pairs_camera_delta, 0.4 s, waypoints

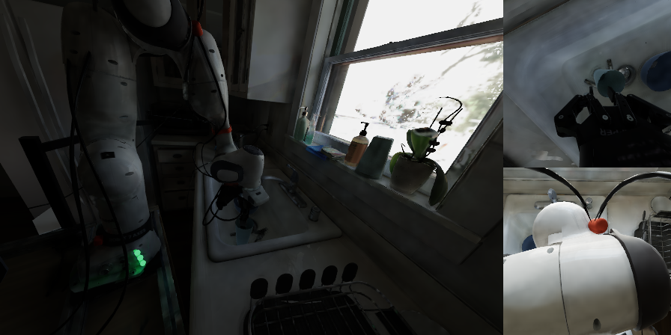R -34 238 690, -11 87 49, 11 -48 87, 40. Camera 498, 11 -90 -42

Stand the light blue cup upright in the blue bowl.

position x=-7 y=+51 z=+30 rotation rx=-0.1 ry=+0.0 rz=-0.2
